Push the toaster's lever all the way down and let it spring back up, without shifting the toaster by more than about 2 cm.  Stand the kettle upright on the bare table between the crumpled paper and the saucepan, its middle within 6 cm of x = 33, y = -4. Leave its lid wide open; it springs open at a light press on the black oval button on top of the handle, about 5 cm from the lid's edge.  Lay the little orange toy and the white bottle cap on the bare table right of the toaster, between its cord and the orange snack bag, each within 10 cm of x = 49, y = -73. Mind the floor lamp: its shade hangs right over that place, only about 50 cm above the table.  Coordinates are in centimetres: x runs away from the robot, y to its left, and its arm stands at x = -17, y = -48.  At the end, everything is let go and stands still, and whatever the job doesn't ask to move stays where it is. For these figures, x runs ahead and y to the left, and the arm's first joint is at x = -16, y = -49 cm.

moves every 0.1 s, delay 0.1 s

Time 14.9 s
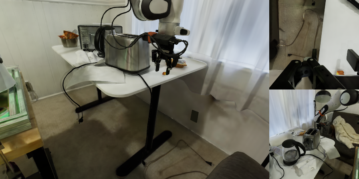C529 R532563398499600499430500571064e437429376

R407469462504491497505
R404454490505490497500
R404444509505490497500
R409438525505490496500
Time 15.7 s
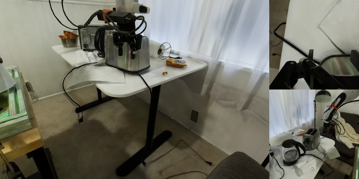C529 R488540402501600504419498558069e404401365

R431445546502494497500
R436448550502494497500
R439451552502495497500
R445456558501495498500
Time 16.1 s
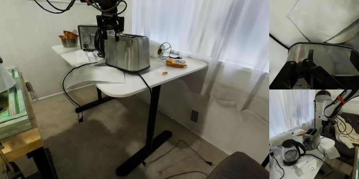C529 R469525420502600506415499552069e387396360

R451461562501495498500
R459467569501495499500
R466471575502495499500
R473476580502496500500
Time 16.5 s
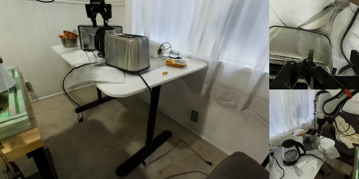C529 R454514440504600507412500547069e380396359

R478481584501496500500
R483488584501495501500
R487494584500495501500
R492499581500496501500
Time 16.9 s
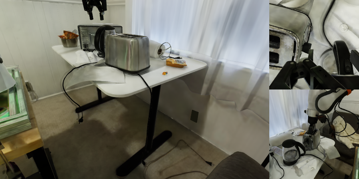C529 R447508461505599509409501542069e382396364

R494502579500496501500
R497503568500497501500
R499504557500497502500
R501503537
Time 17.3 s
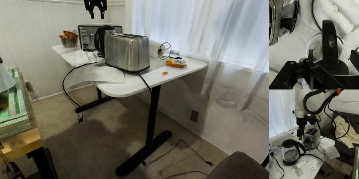C529 R444508481505599510408501538069e390399374

R503502522
R502500511
R501499506
R500498504
